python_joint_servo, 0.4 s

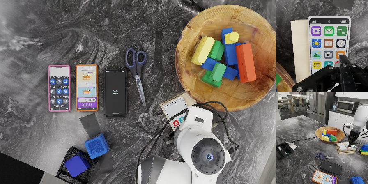R joints 1 -20 4 -149 2 130 -40, 407 36 97, 0 0 -100, -67 74 0, 0. Camera 499 204 972, -1 -1 -100, 25 -97 0
arm.servo_j([0.013, -0.355, 0.073, -2.605, 0.035, 2.263, -0.691])
arm.gripper.move(0.000)

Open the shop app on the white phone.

arm.servo_j([0.012, -0.345, 0.073, -2.598, 0.028, 2.259, -0.689])
